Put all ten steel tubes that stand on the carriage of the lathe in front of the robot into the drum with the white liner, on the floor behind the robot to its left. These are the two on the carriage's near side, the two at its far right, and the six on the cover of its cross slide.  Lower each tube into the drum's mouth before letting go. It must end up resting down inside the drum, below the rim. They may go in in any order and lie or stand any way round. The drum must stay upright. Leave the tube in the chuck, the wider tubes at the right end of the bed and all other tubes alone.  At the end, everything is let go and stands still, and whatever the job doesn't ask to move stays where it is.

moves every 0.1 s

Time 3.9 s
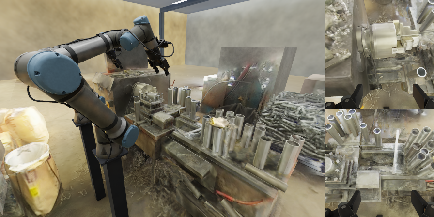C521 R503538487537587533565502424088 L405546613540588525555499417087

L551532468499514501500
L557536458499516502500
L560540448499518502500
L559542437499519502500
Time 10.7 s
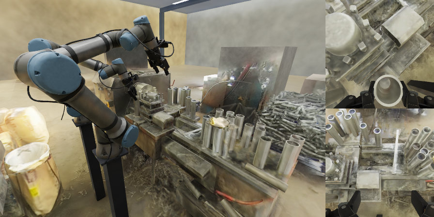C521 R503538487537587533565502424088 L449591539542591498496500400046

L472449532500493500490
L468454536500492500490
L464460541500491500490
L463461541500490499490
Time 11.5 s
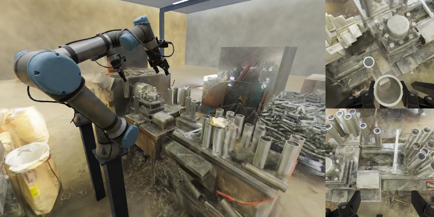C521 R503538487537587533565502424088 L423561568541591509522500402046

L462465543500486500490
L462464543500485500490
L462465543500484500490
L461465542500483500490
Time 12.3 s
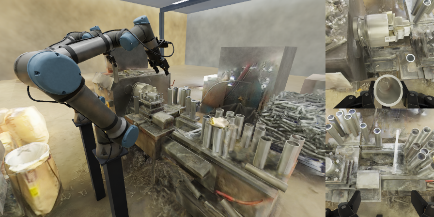C521 R503538487537587533565502424088 L394535599533591526560500420046

L461465543500480500490
L461466543500480500490
L460466543499479500490
L461466544499479500490
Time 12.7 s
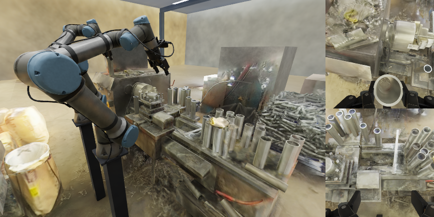C521 R503538487537587533565502424088 L380522615526591533579500438046

L461466544500478500490
L461467544500478500490
L466471536500481500490
L472477530499485499490
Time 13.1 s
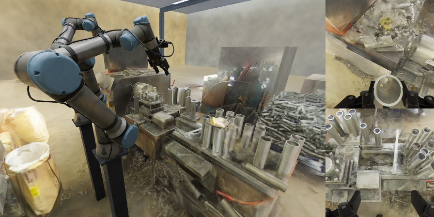C521 R503538487537587533565502424088 L367510630516591539592500461046

L486489515500492500490
L494496507500496500490
hold
hold
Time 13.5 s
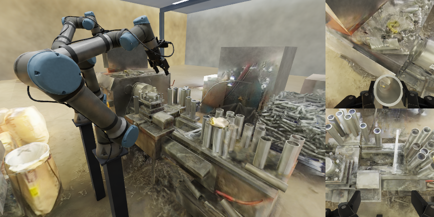C521 R503538487537587533565502424088 L364508632514591540594501466046

hold
L497502503
L487506511499496500490
L471512522498491500490
L453519533497486500490
L436525539497482500490
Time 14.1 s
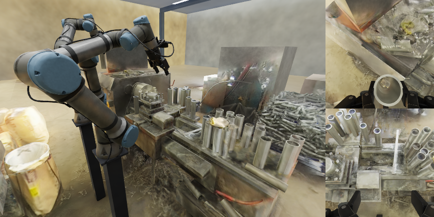C521 R503538487537587533565502424088 L352513641509591539597500477046

L419531541497478500490
L402536538496475499490
L386542531496472499490
L373547519495470499490
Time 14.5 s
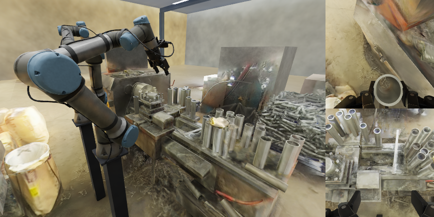C521 R503538487537587533565502424088 L316526654498593536600499510046

L363552504495467499490
L357556486495466498490
L408537485497478498490
L409539472497478498490
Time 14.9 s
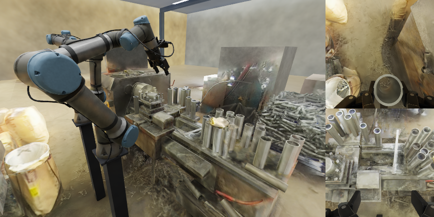C521 R503538487537587533565502424088 L272543650488595529590498544046

L398546456497475498490
L409541459497477499490
L419540449497478498490
L416546433497475497490
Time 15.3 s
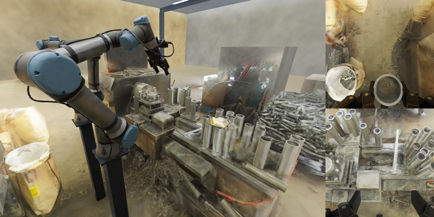C521 R503538487537587533565502424088 L240557634482596521573499568046

L425541438497478498490
L437540434498479498490
L439543422498477497490
L425557390497470496490
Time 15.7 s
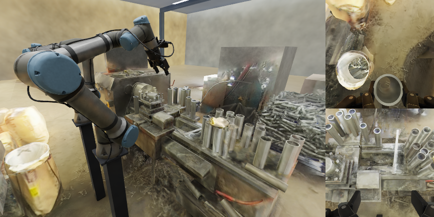C521 R503538487537587533565502424088 L213574605481597512548499588046

L444553395498473496490
L459547402498476497490
L472541413499479497490
L481533428499483498490
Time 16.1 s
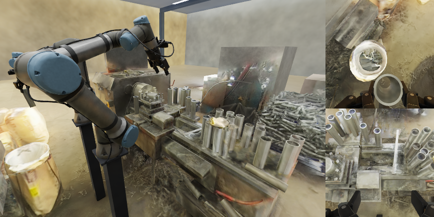C521 R503538487537587533565502424088 L198590571482598504520500598046

L489525446499487498490
L495515468499492499490
L499508486500497499490
L500503497
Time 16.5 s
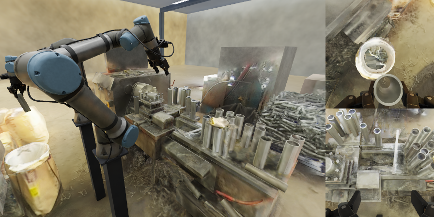C521 R503538487537587533565502424088 L196595559483598502511500599046

hold
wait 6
L497503499
L490511497
L480524494
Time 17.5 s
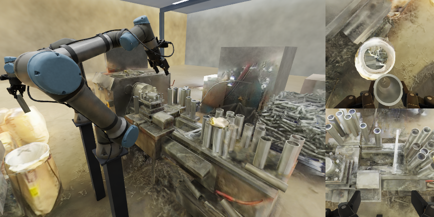C521 R503538487537587533565502424088 L194598559483599502511500599046

L470538491500499499490
L463552489500498499490
L458565486500498498490
L458579484500498498490
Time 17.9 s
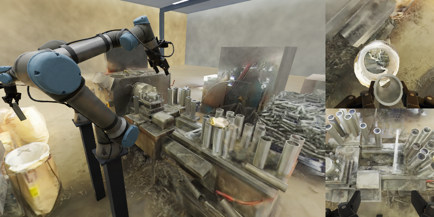C521 R503538487537587533565502424088 L180618555485599502509500600046

L459591483499498498490
L464603484499497498490
L469612484500497498490
L478618485500497497490
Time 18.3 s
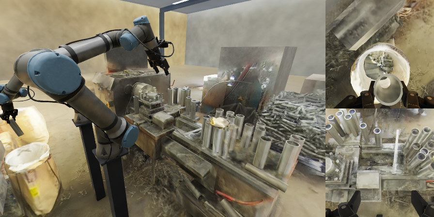C521 R503538487537587533565502424088 L167656549487599501506500600046

L488622487500498498490
L498623489500498498490
L508621491500497498490
L516615493500497497490
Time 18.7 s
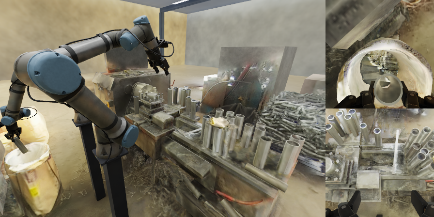C521 R503538487537587533565502424088 L167701545490600501503500600046

L524607496499498498490
L528596497500498498490
L529582499
L527566499
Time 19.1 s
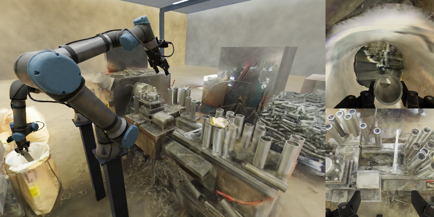C521 R503538487537587533565502424088 L176734545492600500501500600046

L522549501500499499490
L515529501
L506512500
L502503499
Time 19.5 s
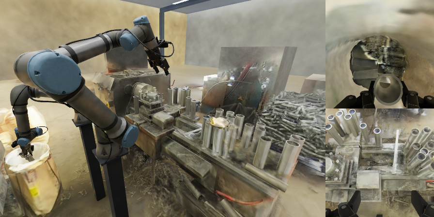C521 R503538487537587533565502424088 L181744545493600500500500600046

hold
hold
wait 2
L501499500500500500518
L501497500500500500518
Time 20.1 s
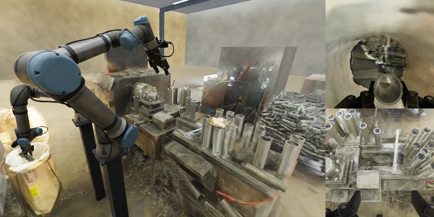C521 R503538487537587533565502424088 L181745545493600500500500600049

L501485500500500500518
L498472500500500500512
L498453500
L499443500
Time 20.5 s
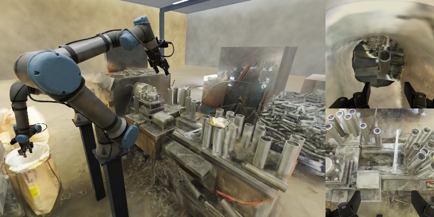C521 R503538487537587533565502424088 L181734545493600500500500600063

L500434502500503500500
L501433504500506500500
L504433512500510500500
L507435518500511500500
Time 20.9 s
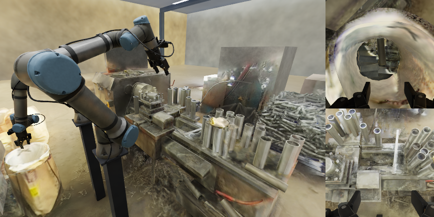C521 R503538487537587533565502424088 L182710547494600501508500600063

L511438525500512501500
L513440528500512501500
L517443534500513500500
L519445536500513500500
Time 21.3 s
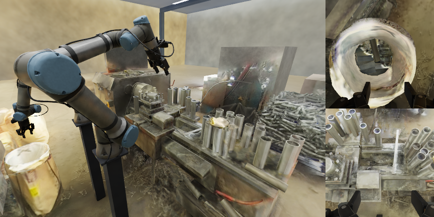C521 R503538487537587533565502424088 L188689557494600502524500597063

L522448538500513500500
L523449539500513500500
L526452541500513500500
L528453542500513500500
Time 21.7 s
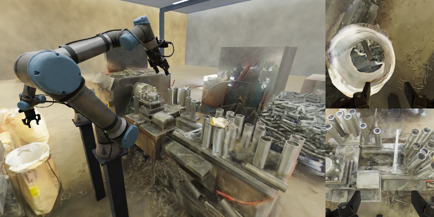C521 R503538487537587533565502424088 L197671572494600503539500592063

L530455542500513500500
L531456542500514500500
L534458541500514500500
L536458540500514500500
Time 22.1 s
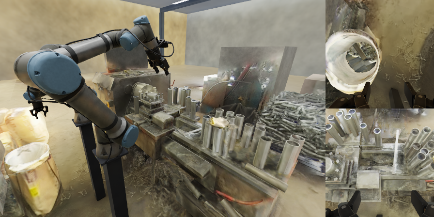C521 R503538487537587533565502424088 L208655586495600503555500584063

L537459540500514500500
L538460539501514500500
L540461538501514500500
L542461537500515500500
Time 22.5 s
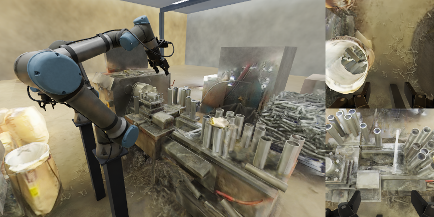C521 R503538487537587533565502424088 L222641600496600505569500573063

L544462536500515501500
L545462535500515501500
L547463533500515500500
L547463532500516500500
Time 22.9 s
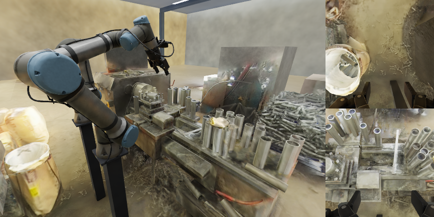C521 R503538487537587533565502424088 L239627613496600505581500558063

L549464529500516500500
L549463528501516501500
L551463527502516501500
L551463526504516501500
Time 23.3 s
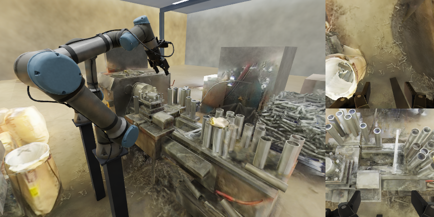C521 R503538487537587533565502424088 L257613623496600508591500541063

L553464523505516501500
L554465522506516502500
L555465519507517502500
L556465518507517502500
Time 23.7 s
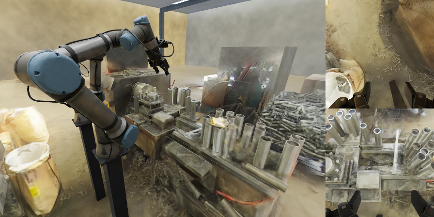C521 R503538487537587533565502424088 L276600631496599516598500521063

L556464515508517501500
L557464514509517501500
L557464512511517500500
L558465510511518500500
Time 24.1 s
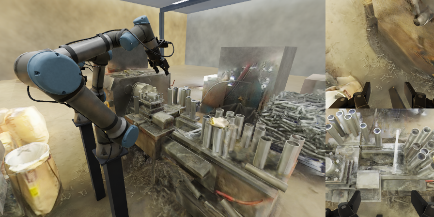C521 R503538487537587533565502424088 L297587636500596528600500499063

L558465507511518499500
L558465506511518499500
L558463504512518498500
L559464503512518498500
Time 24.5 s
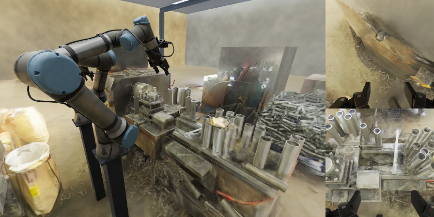C521 R503538487537587533565502424088 L318575638510591541597500476063

L558463500511519497500
L559464499510519497500
L558463497510519496500
L559464496510519495500
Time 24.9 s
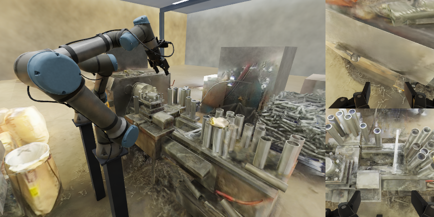C521 R503538487537587533565502424088 L339562637525584548589500454063

L558463494509519494500
L559463494508519495500
L559463493507519495500
L559464493507520495500
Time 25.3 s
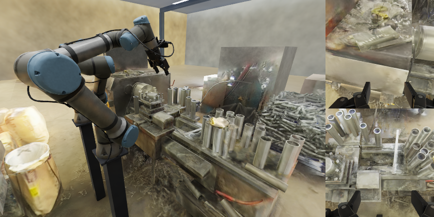C521 R503538487537587533565502424088 L360548635542577548575500434063

L558464492505520495500
L558465493504520495500
L558465493503520496500
L558465494502521497500
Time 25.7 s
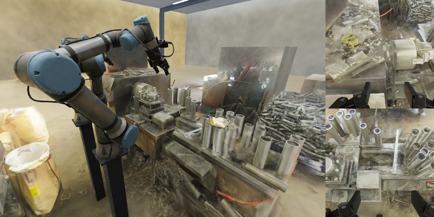C521 R503538487537587533565502424088 L381535632558572539556500417063

L549470495501518498500
L540475496500514499500
L521487498500507499500
L510494499500503500500
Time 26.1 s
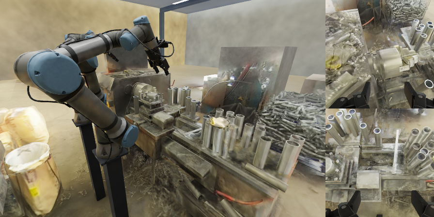C521 R503538487537587533565502424088 L394528631564571530542500409063

hold
hold
hold
hold
L502504499
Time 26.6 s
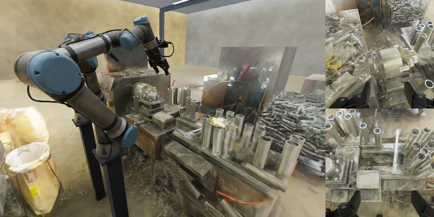C521 R503538487537587533565502424088 L394528631564571530542500409063

L508514497498501501500
L518528494495503503500
L528542489492504506500
L536554484491504508500
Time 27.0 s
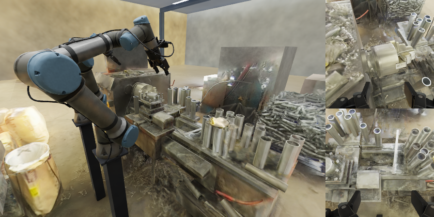C521 R503538487537587533565502424088 L401539629561576523539496408063

L543563478491504510500
L549570470492504510500
L552573462494503511500
L551573454496502511500
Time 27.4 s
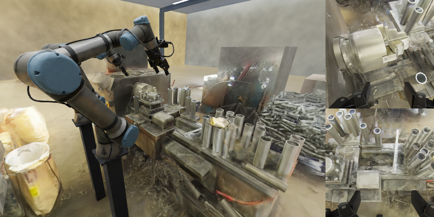C521 R503538487537587533565502424088 L416560619553584513536492407063

L548570448498502510500
L542565444500501509500
L535559442502500507500
L528550444502500506500
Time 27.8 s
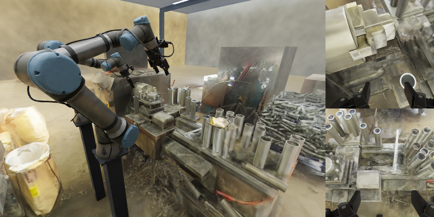C521 R503538487537587533565502424088 L434587597542590513535497406063

L520541451502500503500
L513529462502500502500
L506518476
L502508490
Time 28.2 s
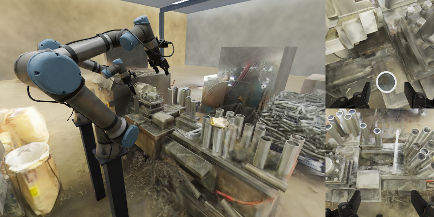C521 R503538487537587533565502424088 L438597584540591515535500406063

L500502498
hold
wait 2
L501505500
L502510501
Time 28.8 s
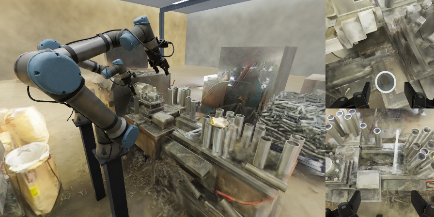C521 R503538487537587533565502424088 L439598584540591515535500406063

L502513501
L501511501
L501510500
L502509501
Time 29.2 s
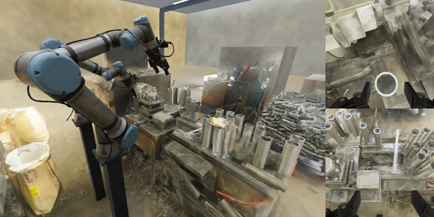C521 R503538487537587533565502424088 L439602585540591515535500406063

L502508501
L501507501
L501507500
L501507500
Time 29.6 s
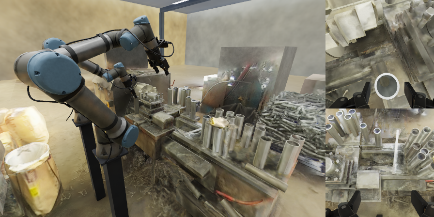C521 R503538487537587533565502424088 L440604585540591515535500406063

L501506500
L500505500
L500504500
L501504500
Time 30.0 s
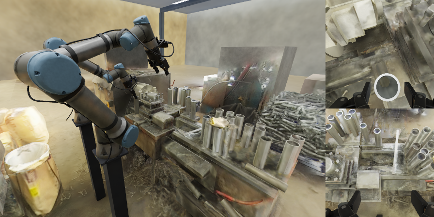C521 R503538487537587533565502424088 L440606585540591515535500406063

L501504500
L501504500
L500504500
L500503500
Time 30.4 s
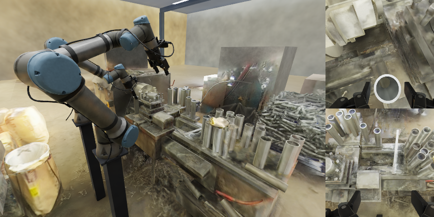C521 R503538487537587533565502424088 L440607585540591515535500406063

L500503500
L500503500
L500504500
L500503500
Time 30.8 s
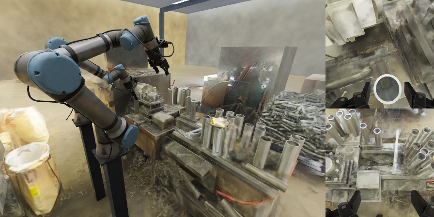C521 R503538487537587533565502424088 L440608585540591515535500406063

L501503500
L501503500
L501504500
L500503500
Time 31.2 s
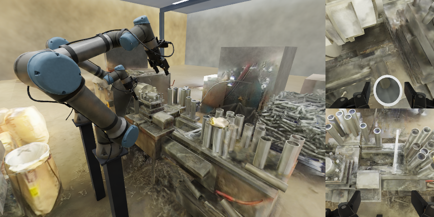C521 R503538487537587533565502424088 L441609585540591515535500406063

hold
hold
hold
hold
L500500500500500500460
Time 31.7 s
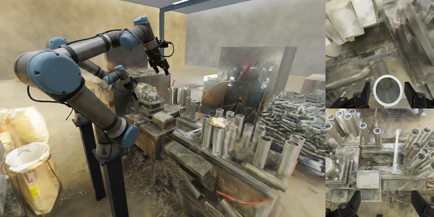C521 R503538487537587533565502424088 L441609585540591515535500406063

L500499500500500500460
L500499500500500500460
L500499500500500500460
L500498500500500500460
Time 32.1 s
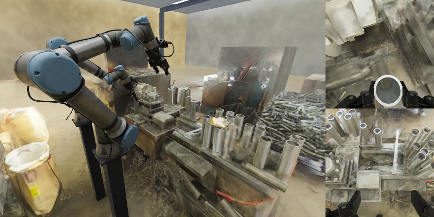C521 R503538487537587533565502424088 L441609585540591515535500406045

L500498500500500500460
L500494500
L501490501
L501476501
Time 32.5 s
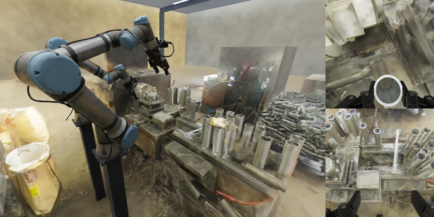C521 R503538487537587533565502424088 L440607585539591514535500406045

L501466501
L501448501
L500440500
L497433502
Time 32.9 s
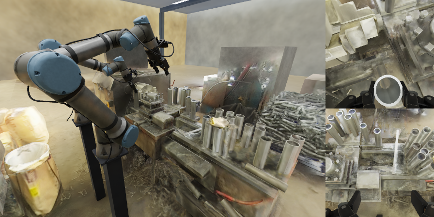C521 R503538487537587533565502424088 L440589585539591514535500406045

L493435504501499500490
L481441512501496500490
L471446518500494500490
L460453524500492500490
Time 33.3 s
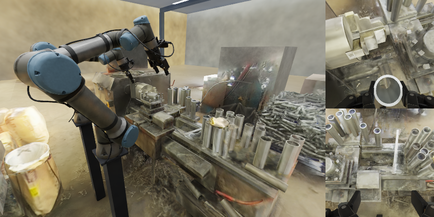C521 R503538487537587533565502424088 L433568590538591517540500408045

L457456526500491499490
L454461528501489499490
L453462528500489499490
L453464528500488500490
